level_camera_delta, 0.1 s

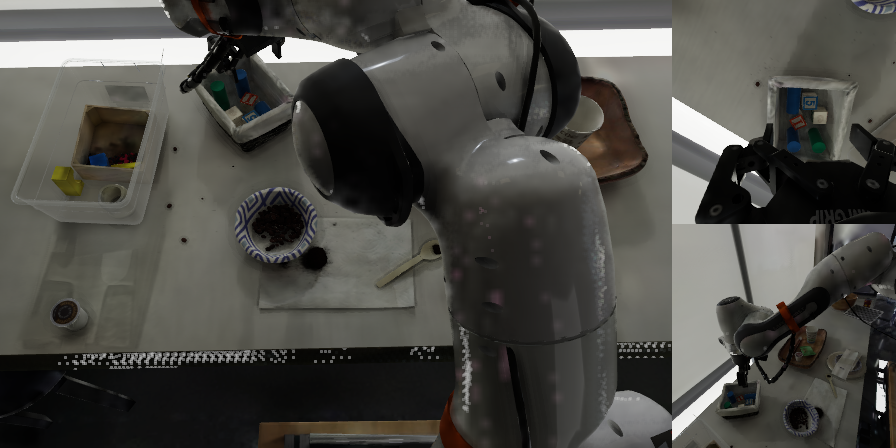R -149 692 674, -3 100 5, -79 1 -61, 88. Camera 870, -1 89 46, 100 1 0

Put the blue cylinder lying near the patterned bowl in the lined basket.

done
